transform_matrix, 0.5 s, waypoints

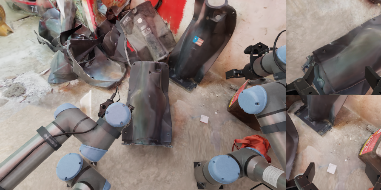R 372 -420 413, 47 -3 -88, -1 -100 3, 87. L 201 115 265, 36 3 -93, 82 -49 30, 88. Camera -134 40 980, 57 -2 -82, 1 -100 3
right matrix: 0.882 -0.007 0.470 0.372 0.007 -1.000 -0.028 -0.420 0.470 0.028 -0.882 0.413; gripper: 0.087
left matrix: 0.445 0.818 0.365 0.201 0.872 -0.488 0.033 0.115 0.205 0.304 -0.931 0.265; gripper: 0.088

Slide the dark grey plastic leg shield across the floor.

left matrix: 0.029 0.950 0.312 0.115 0.999 -0.032 0.003 0.061 0.012 0.312 -0.950 0.174
